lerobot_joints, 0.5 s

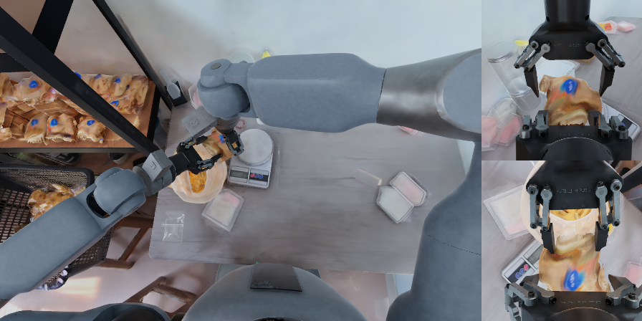R joints -122 -85 97 88 44 -31 -55, 445 134 221, 11 16 -98, 79 59 18, 100. L joints 144 -1 -101 -134 -63 27 5, 427 161 222, 60 -52 -60, -76 -61 -23, 57. Camera 155 11 873, 33 11 -94, 4 -99 -10
{"right_j1.pos": -122.5, "right_j2.pos": -84.9, "right_j3.pos": 96.6, "right_j4.pos": 88.0, "right_j5.pos": 44.5, "right_j6.pos": -31.2, "right_j7.pos": -54.9, "right_grip.pos": 97, "left_j1.pos": 144.0, "left_j2.pos": -1.4, "left_j3.pos": -101.4, "left_j4.pos": -133.9, "left_j5.pos": -63.3, "left_j6.pos": 26.9, "left_j7.pos": 5.5, "left_grip.pos": 55}

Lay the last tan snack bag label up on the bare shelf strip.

{"right_j1.pos": -118.4, "right_j2.pos": -83.3, "right_j3.pos": 98.2, "right_j4.pos": 88.6, "right_j5.pos": 45.4, "right_j6.pos": -31.1, "right_j7.pos": -58.7, "right_grip.pos": 97, "left_j1.pos": 143.9, "left_j2.pos": -5.0, "left_j3.pos": -101.6, "left_j4.pos": -134.3, "left_j5.pos": -63.0, "left_j6.pos": 26.9, "left_j7.pos": 6.8, "left_grip.pos": 16}
